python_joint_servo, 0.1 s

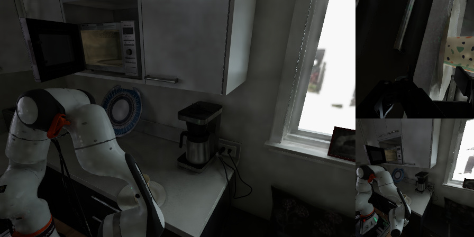R joints -46 22 -34 -142 68 95 -77, 248 -283 10, 77 49 -40, 34 21 92, 59. Camera -237 -726 712, 82 44 -37, 47 -88 0
arm.servo_j([-0.810, 0.393, -0.599, -2.485, 1.185, 1.662, -1.353])
arm.gripper.move(0.059)

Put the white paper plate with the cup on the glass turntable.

arm.servo_j([-0.764, 0.324, -0.593, -2.537, 1.216, 1.699, -1.329])
arm.gripper.move(0.060)
